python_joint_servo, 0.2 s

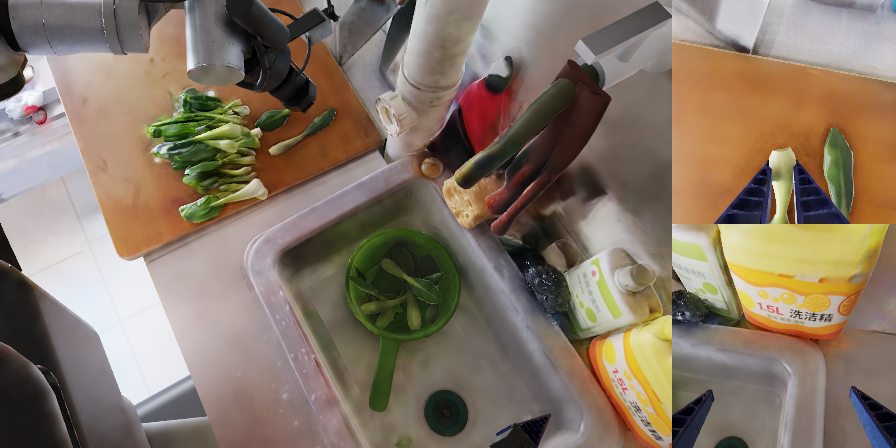R joints -10 -8 -6 -138 -15 87 -93, 437 -217 252, 80 13 -59, 17 -99 1, 103. L joints -16 71 -19 -102 52 61 52, 423 421 138, 46 8 -88, 17 -99 0, 18. Camera 227 -32 854, 17 30 -94, 87 -49 0
right.servo_j([-0.181, -0.147, -0.102, -2.413, -0.256, 1.518, -1.624])
right.gripper.move(0.103)
left.servo_j([-0.274, 1.243, -0.324, -1.780, 0.915, 1.061, 0.903])
left.gripper.move(0.018)

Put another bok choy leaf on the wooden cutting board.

left.servo_j([-0.282, 1.234, -0.332, -1.772, 0.910, 1.061, 0.905])
left.gripper.move(0.031)
